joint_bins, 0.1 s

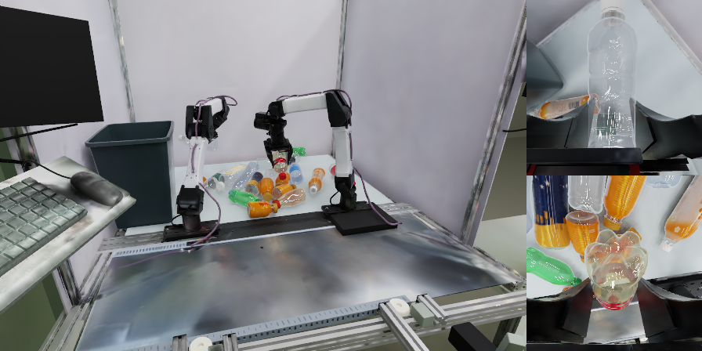R joints 50 98 87 -74 17 55, 217 -84 164, 29 -13 -95, -12 -99 10, 60. L joints -21 127 129 -74 -49 -64, 477 243 204, 45 64 -63, 80 -60 -5, 54. Camera -994 251 608, 91 -19 -37, -22 -98 -2

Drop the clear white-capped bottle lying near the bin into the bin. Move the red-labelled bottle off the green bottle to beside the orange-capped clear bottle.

117 123 121 128 123 124 57 123 121 123 128 125 133 41
